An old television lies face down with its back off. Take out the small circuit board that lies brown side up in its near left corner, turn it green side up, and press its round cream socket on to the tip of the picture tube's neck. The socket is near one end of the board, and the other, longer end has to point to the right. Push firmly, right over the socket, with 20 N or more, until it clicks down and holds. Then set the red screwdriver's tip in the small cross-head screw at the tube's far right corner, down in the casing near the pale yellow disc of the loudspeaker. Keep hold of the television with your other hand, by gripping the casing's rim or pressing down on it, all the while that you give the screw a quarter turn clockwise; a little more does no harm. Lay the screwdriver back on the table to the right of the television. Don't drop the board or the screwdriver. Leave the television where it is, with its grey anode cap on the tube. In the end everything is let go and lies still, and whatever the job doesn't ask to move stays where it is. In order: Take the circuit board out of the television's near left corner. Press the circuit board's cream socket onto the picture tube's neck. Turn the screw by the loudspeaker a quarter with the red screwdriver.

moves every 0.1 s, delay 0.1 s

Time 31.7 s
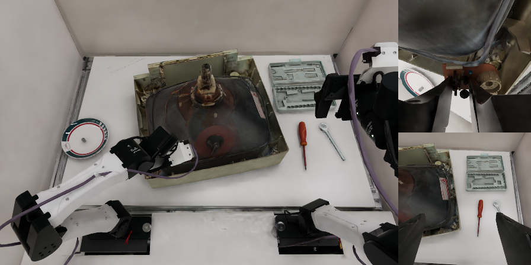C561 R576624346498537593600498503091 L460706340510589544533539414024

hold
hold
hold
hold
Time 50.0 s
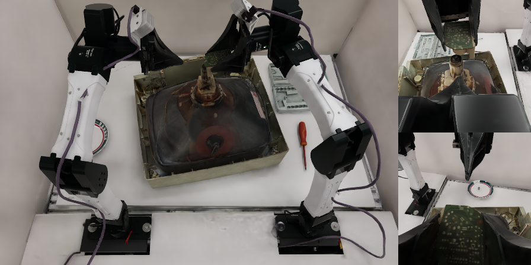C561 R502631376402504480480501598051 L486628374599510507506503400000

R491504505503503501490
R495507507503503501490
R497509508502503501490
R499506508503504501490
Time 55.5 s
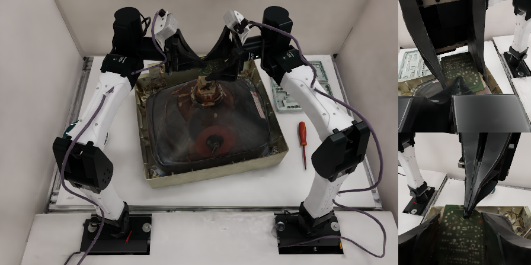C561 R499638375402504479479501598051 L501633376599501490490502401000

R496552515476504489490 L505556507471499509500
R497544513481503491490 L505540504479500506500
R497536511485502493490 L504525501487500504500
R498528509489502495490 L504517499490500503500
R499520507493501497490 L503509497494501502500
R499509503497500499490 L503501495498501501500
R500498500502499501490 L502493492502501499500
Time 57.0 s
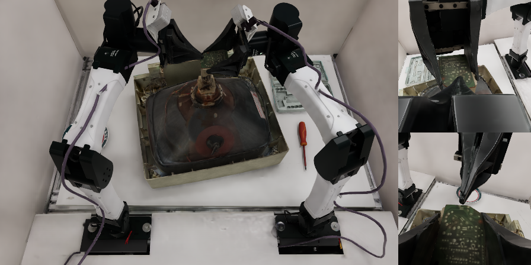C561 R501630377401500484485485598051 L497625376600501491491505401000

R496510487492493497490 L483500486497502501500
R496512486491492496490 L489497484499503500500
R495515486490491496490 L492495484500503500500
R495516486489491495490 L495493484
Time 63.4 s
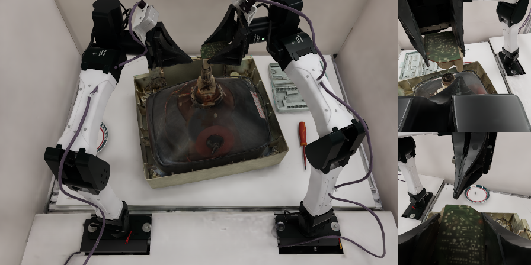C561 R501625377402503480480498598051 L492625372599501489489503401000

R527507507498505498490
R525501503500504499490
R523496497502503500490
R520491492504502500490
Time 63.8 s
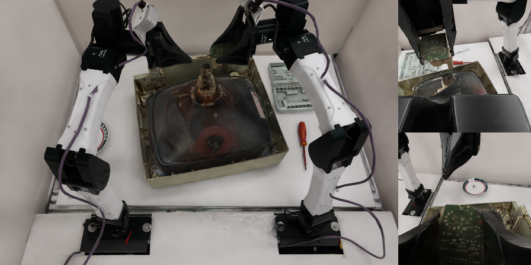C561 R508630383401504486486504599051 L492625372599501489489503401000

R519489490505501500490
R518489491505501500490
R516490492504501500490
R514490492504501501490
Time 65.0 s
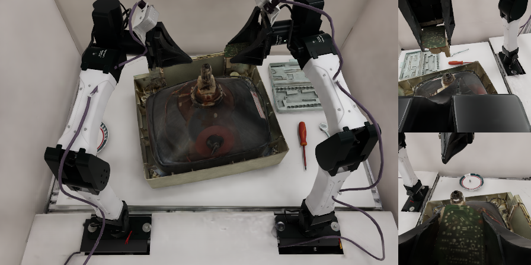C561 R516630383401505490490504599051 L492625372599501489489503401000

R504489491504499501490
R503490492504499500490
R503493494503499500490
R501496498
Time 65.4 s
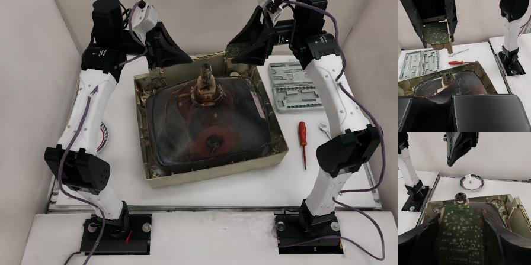C561 R517628381401505489489501599051 L492625372599501489489503401000

hold
R500502502
R500501502
R500501503
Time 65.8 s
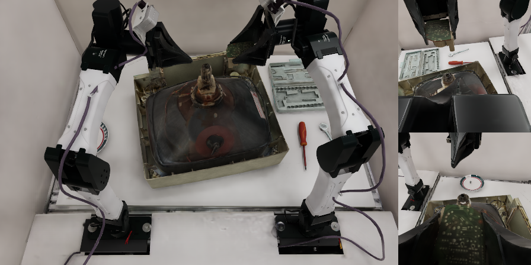C561 R517627380401505488488500599051 L492625372599501489489503401000

R499501503
R499502503
R499503503
R499505503
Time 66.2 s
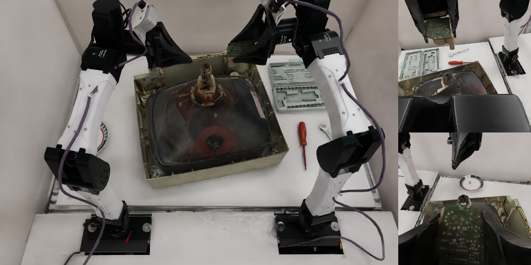C561 R517626380401505489489499599051 L492625372599501489489503401000

R499505503
R499504503
R499504503
R499503502
hold
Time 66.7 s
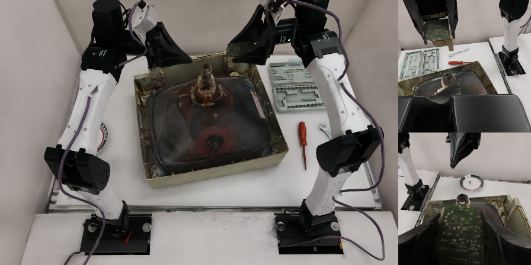C561 R517628381401505489489501599051 L492625372599501489489503401000

hold
hold
R492501498
R485502497500498500490
R473503495501497500490
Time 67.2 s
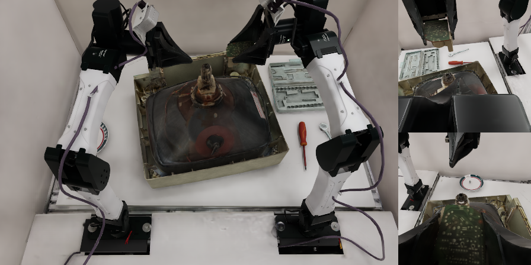C561 R516628381401505488488501599051 L492625372599501489489503401000

R463503492501496500490
R468503495501497500490
R471503497501499500490
R476502500501500500490
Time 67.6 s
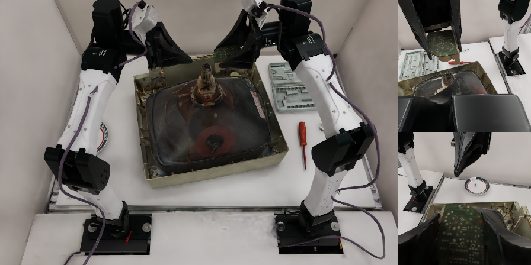C561 R507630378402505482482500598051 L492625372599501489489503401000

R479501500
R481503499
R485503500
R490505501
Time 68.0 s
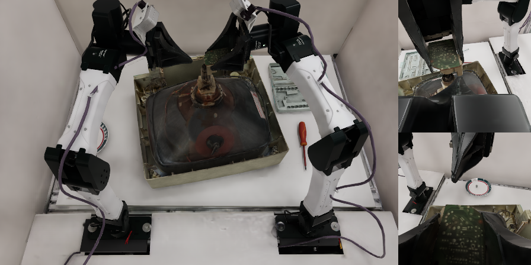C561 R502631378402506481481500598051 L492625372599501489489503401000

R493508501
R495506500
R498504499
R499502499
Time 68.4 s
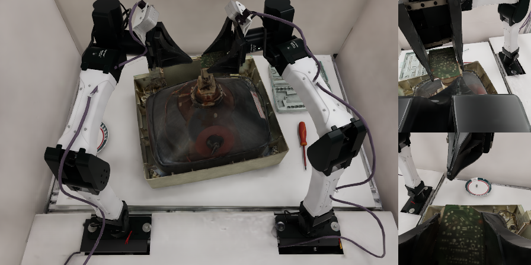C561 R501634378402505480480500598051 L492625372599501489489503401000

R499502499
R499504499
R499506500
R499506500498502499490
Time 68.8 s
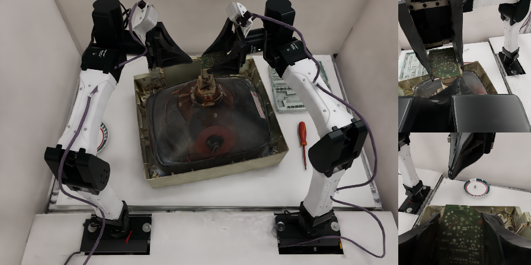C561 R501634378402505480480496598051 L492625372599501489489503401000

R499506500497502499490
R499506500496502499490
R499506500496502498490
R499506500496502498490
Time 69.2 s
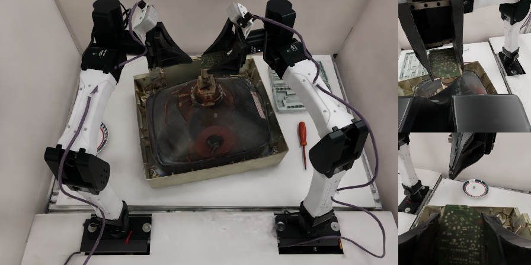C561 R501634378402504480480495598051 L492625372599501489489503401000

R499506500496502498490
R499506500496502498490
R499506500496502498490
R499505500496502498490
R499505500496501498490
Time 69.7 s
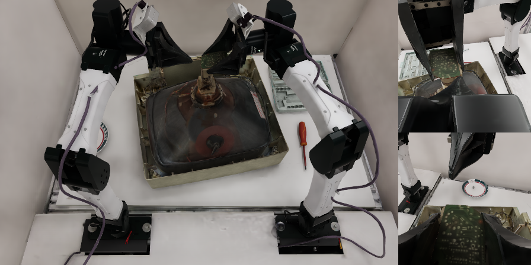C561 R501634378402504481481496598051 L492625372599501489489503401000

R499505500497501499490
R499505500
R499505500
R499505500497499499490
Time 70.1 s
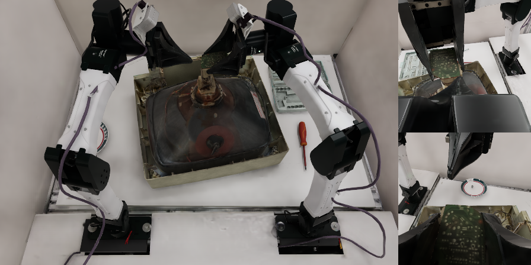C561 R501634378401505483483496599051 L492625372599501489489503401000

R499505500497498499490
R499505500497498499490
R499505500497498499490 L506502503
R499505500497498499490 L513504507
R499505500497498499490 L524508513
R499505500497498499490 L534511519
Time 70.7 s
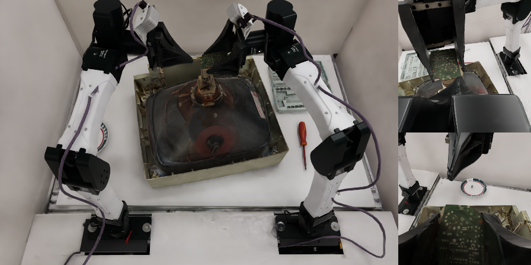C561 R501634378401505483483496599051 L495624372599501488487506401000

R499505500497498499490 L530516522
R499505500497499499490 L523520524496498501500
R499505500497498499490 L513517520497497501500
R499505500497498499490 L507514515498497500500
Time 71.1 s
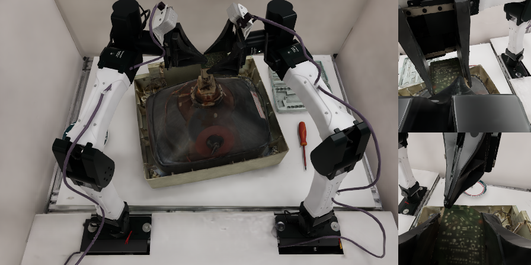C561 R501634378401505483483496599051 L502628375599501487487505401000

R499507501497499499490 L505517514495498501500
R499509503496499498490 L505520513493498502500
R499515505493500497490 L505520512491498502500
R499521506491500496490 L505524514489498503500
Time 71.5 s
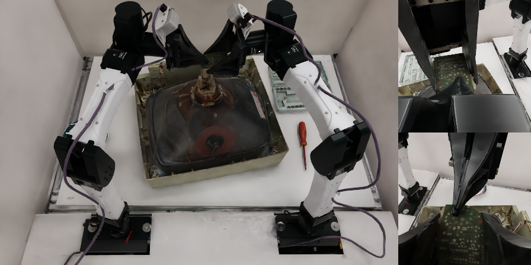C561 R501634378401505484483497599051 L502630376599501488488504401000

R498527508488501495490 L505531515486498504500
R498533510487501494490 L506536515483499505500
R498539511484501493490 L506542516480498506500
R498543512483502492490 L506546517478498507500
R497545513482502491490 L506548518478498507500
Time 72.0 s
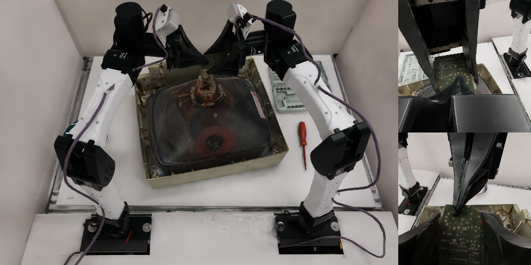C561 R501635378401505484484498599051 L502631376599501488488503401000

R497548513481502491490 L506550519477498507500
R497549514480502490490 L506552519476498507500
R497548514479503491490 L506551519477497507500
R497550514478503490490 L506552519476497507500
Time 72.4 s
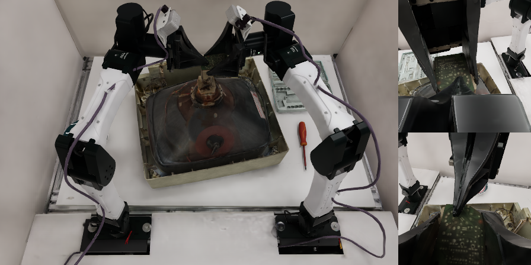C561 R501636378401506484484498599051 L502632376599501488488501401000

R497551515478503490490 L506554519475497508500
R497551515477503490490 L506556520474497508500
R497555515476503489490 L506558520473497509500
R497555515476503489490 L506558520473497509500
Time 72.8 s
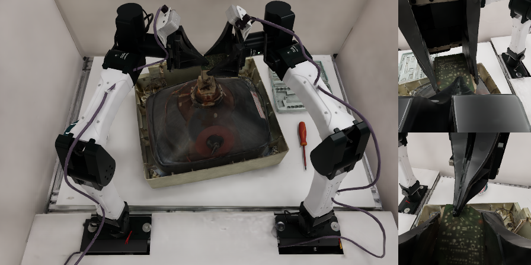C561 R501636378401506484484498599051 L502632376599501488488501401000

R497554515476503489490 L506558520473497509500
R497555515476504489490 L506558520473497509500
R497555515476503489490 L506558520474497509500
R497555515476503489490 L506558520474497509500
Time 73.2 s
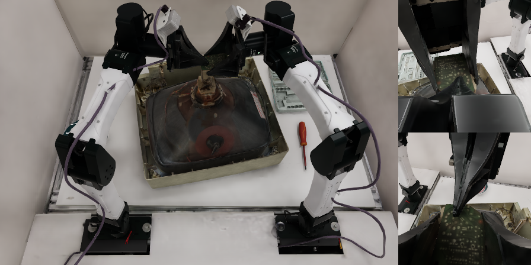C561 R501636378401506484484498599051 L502632376599501488488501401000

R497553515477503489490 L506558520474497508500
R497555515476503489490 L506558520474497508500
R497555515476503489490 L506558520474497508500
R497555516476504489490 L506558520473496509500
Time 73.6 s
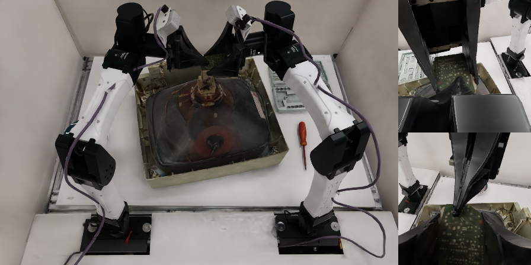C561 R501636378402506484484498599051 L502632376599501487487501401000

R497555515476503489490 L506558520473496509500
R498546513480503491490 L505543517481497506500
R498536511484502494490 L505527514488498504500
R498528508488501496490 L504511509496498501500
R499517506493500498490 L502494504503499499500
R499505503497498500490 L502489502506499498500
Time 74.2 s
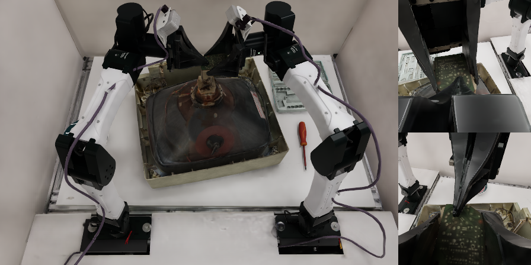C561 R501636378401506485484497599051 L502632377599501487487502401000

R500496499501497502490 L501482499508499497500
R501488496505496503490 L498476500504499499500
R502480493508496505490 L495472500499499500500
R503472490511495506490 L486475499
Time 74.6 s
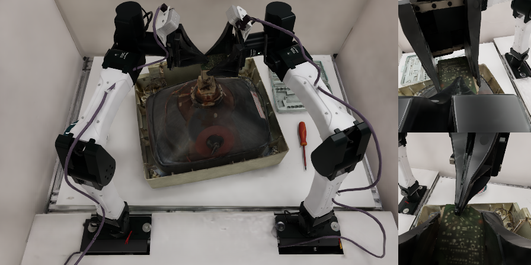C561 R501636378401506485484498599051 L502626376599500488488507401000

R504464486515494508490 L480491500496500501500
R504464486515494508490 L475508503492500502500
R504465487515494507490 L473509501493500502500
R503472490512495506490 L482507497495501501500
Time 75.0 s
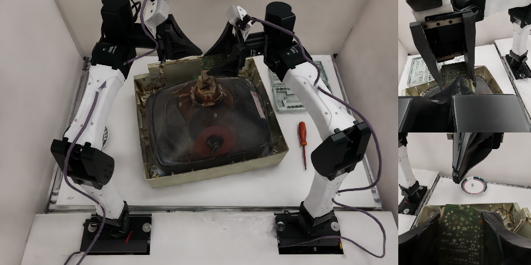C561 R501636378401505484484498599051 L496623377600501490490506401000

R502477492510496505490 L490503494497502501500
R502481494508496504490 L496501493
R501483494507496504490 L497500495
R501486495506496503490 L498499497
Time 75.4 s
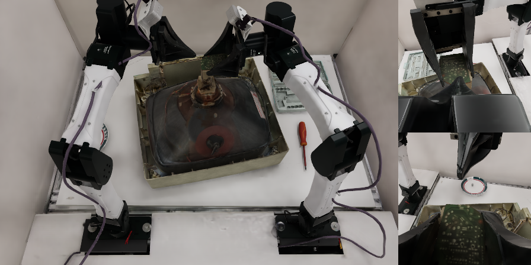C561 R501636378401505484484498599051 L494625376599501490490503401000

R501489497505497503490 L498497497
R501491498504497502490 L498496498
R500494498502497502490 L498498500
R500497500501497501490 L499500502
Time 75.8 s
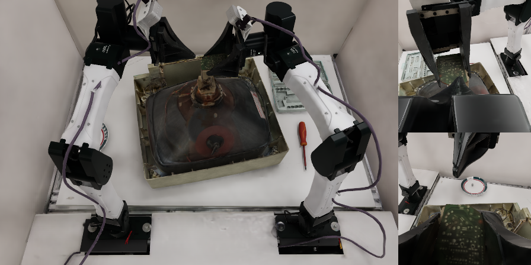C561 R501636378401505484484498599051 L494623375599501488488503401000

R500498500 L499501503
R500498500 L500502503
R500498500 L500502503
R500498500 L501503503
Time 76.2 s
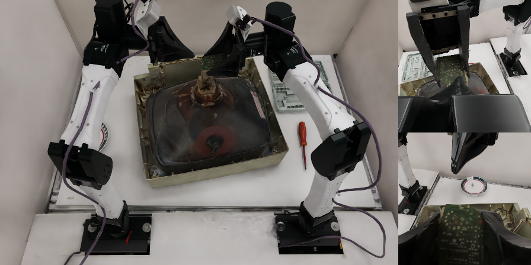C561 R501636378401505484484498599051 L493623374599501488488504401000

R500498500 L501503503
R500498500 L501503503
R500498500 L501503503
R500498500 L501502502
R500498500
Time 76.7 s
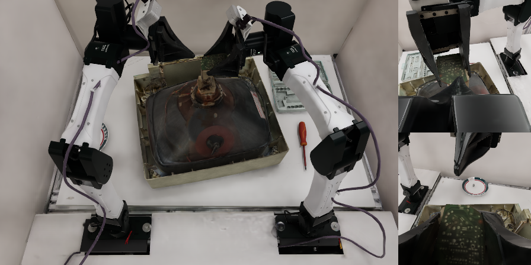C561 R501636378402505482482498598051 L493624375599501488488503401000

R500498500
R500498500
R500498500
R500498500
R500498500
R500498500
R500498500
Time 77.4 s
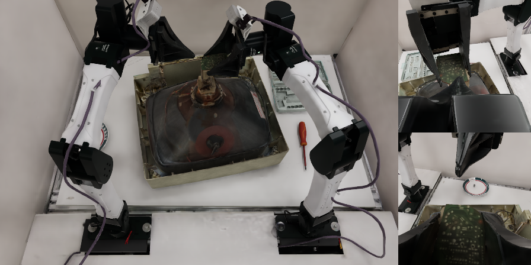C561 R501636378402505482481498598051 L493624375599501488488503401000

R500498500
R500498500
hold
R500498500
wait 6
R500499500500500500525 L495500498498496501514
R500500500500500500525 L490501496496492501506
R500500500500500500523 L484506491491486503507
L479509486488481505500
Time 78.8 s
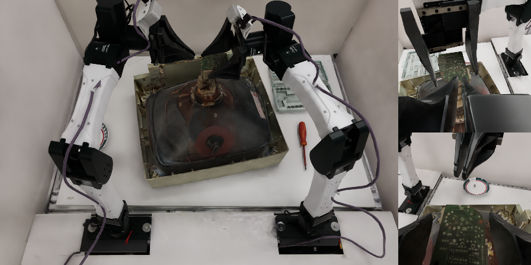C561 R501636378402505482482499598075 L492626376600502493493499400004

R505494501 L477511483487478507508
R511488502 L478518483486477508506
R522479503500503499500 L480530487484476510509
R531475503498506497500 L481538491483476511505
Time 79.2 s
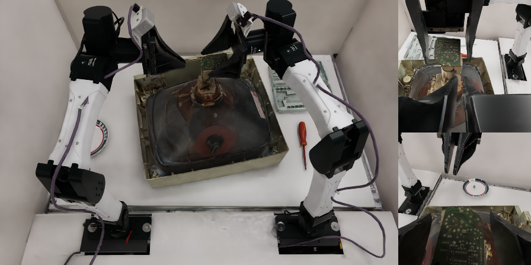C561 R502632378402504482482497598075 L487628370599509513514489402012

R527483503497506497500 L485531496487482508500
R528491501494510494500 L484532496487482509506
R528500501489514492500 L483533494487481510506
R533504501488519489494 L481538491485479511509
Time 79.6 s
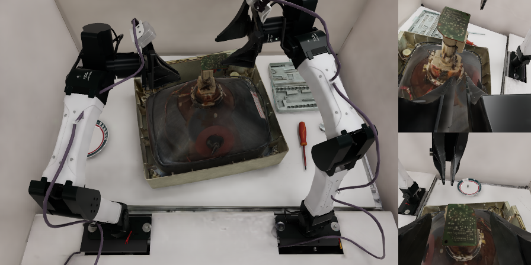C561 R510625380401507491491501600075 L483638369594520529533479408021

R539504502489522488495 L479540488485478512505
R541512500489523486494 L479540488484477512508
R541515496489522485500 L479541489483477512505
R540520493490521484495 L480542489482477512508
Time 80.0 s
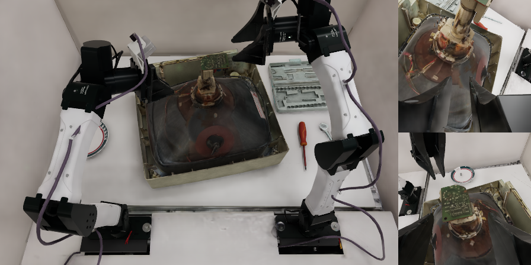C561 R521628384402518511513514598069 L477648366583536544554473420029

R541522493491520483500 L479543489482477513505
R541527494491519482495 L478542489482477513500
R541530495490519481500 L476542488483476513500
R540532495490518481500 L475541488483476512500
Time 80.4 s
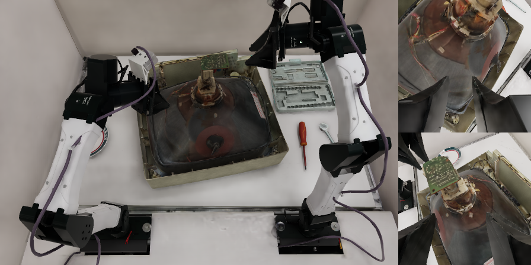C561 R532636385410535526535522591063 L472660364567553552572470438034

R541532495490517480500 L475541487483476512500
R541533495490516480495 L475539487483476512500
R542534495490516480495 L475539487483476512500
R542535496490516480494 L475539487484476512500
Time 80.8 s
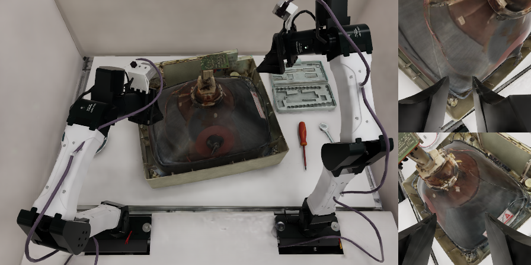C561 R542646386423553535554525581059 L466672360548569554587472459034

R542538496489516480500 L474539486484476513500
R531528494492511485500 L481527489489482509500
R531526493492511485500 L481526489489482509500
R532526494492512485500 L480528489488481509500
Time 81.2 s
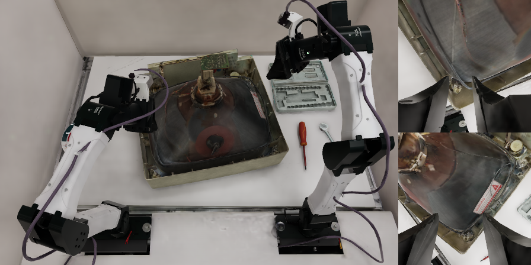C561 R551656388437567539568523570057 L460680358530580552595478478034

R527521493493509487500 L484524490490485508500
R531525493491511486500 L483529488488483509500
R533527494490513485500 L482532488487482510500
R527523494491510488500 L485528490489485508500
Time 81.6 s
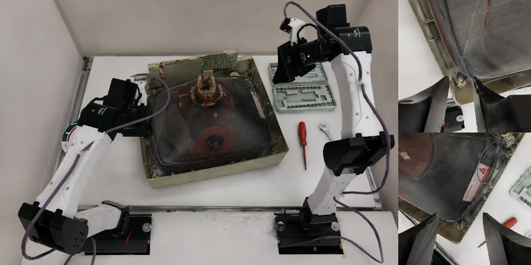C561 R559662388450577540577519561057 L456687355517586548599484493034

R530529495490512487500 L484531488487483510500
R532532496489513486500 L483532487487481511500
R526529496490511488500 L486527489489485509500
R529531497490513487500 L485526488490485508500
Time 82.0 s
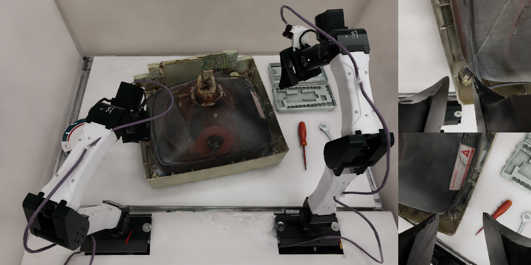C561 R566670388464586537586514550057 L452695353503592539599493508034

R531534499489514486500 L486522490492486508500
R526530498490511488500 L489517491494489506500
R529532500490512487500 L492513493495492505500
R531534500490514485500 L495508494496495503500
